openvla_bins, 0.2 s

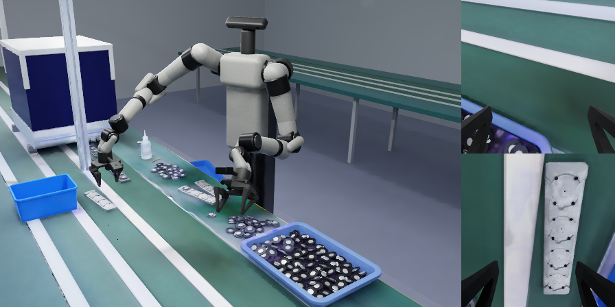R -499 115 1837, 1 94 34, -76 22 -61, 72. L 0 173 1393, -29 87 -41, -81 0 59, 89. Base. Camera 825, 0 -94 -34

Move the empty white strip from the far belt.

128 128 128 128 128 128 208 128 128 128 128 128 128 253 135 126 129
